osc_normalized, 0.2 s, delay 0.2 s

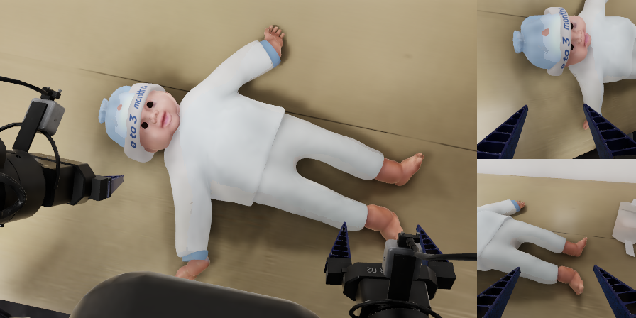R 251 -225 160, 82 12 -56, 15 -99 1, 103. L 255 200 137, 34 -36 -87, -6 -93 37, 80. Camera 164 -32 1055, 16 3 -99, 19 -98 0

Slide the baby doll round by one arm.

[0.000, 0.000, 0.000, 0.000, 0.000, 0.000, -1.00, -0.087, -0.149, -0.053, 0.064, 0.055, 0.034, -0.54]
